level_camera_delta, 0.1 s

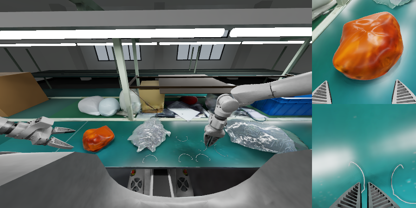R 356 550 392, -1 100 1, 97 1 -26, 11. L -559 482 389, 40 82 41, 51 18 -84, 119. Base. Camera 580, 0 49 87, 100 1 0

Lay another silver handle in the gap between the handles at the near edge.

R500505505500499500501 L500500500500500500499 B500500500
